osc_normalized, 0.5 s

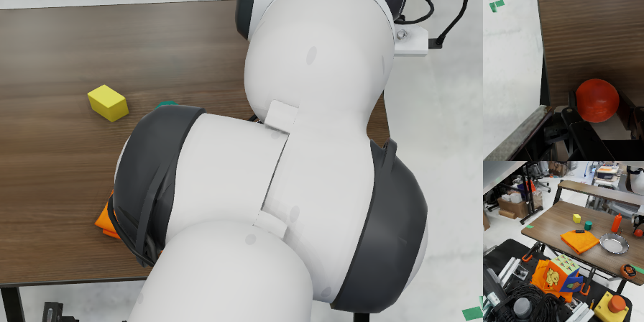R 736 -238 23, 2 -2 -100, 0 100 -2, 43. Camera 88 -87 930, 47 0 -88, 1 -100 0

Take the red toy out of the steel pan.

[0.000, -0.001, 0.004, 0.001, -0.006, -0.005, 0.95]
